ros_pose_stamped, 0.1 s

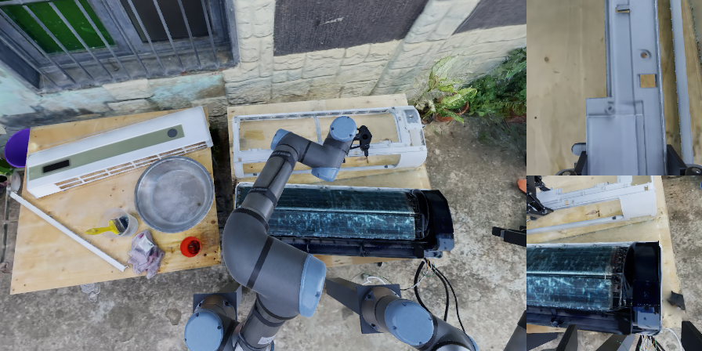R 244 -504 411, 33 22 -92, -1 -97 -23, 87. L 598 -197 92, 14 -22 -97, -99 -2 -14, 66. Camera 214 119 1143, 27 -1 -96, -5 -100 0
right_pose: {position: {x: 0.2444, y: -0.5041, z: 0.4110}, orientation: {x: -0.979, y: 0.023, z: -0.164, w: 0.115}}
right_gripper: {position: 0.0873}
left_pose: {position: {x: 0.5981, y: -0.1970, z: 0.0925}, orientation: {x: 0.701, y: -0.701, z: 0.129, w: 0.026}}
left_gripper: {position: 0.0664}

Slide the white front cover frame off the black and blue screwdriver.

right_pose: {position: {x: 0.2445, y: -0.5041, z: 0.4110}, orientation: {x: -0.979, y: 0.023, z: -0.164, w: 0.115}}
left_pose: {position: {x: 0.5970, y: -0.1961, z: 0.0925}, orientation: {x: 0.701, y: -0.701, z: 0.127, w: 0.024}}
left_gripper: {position: 0.0874}
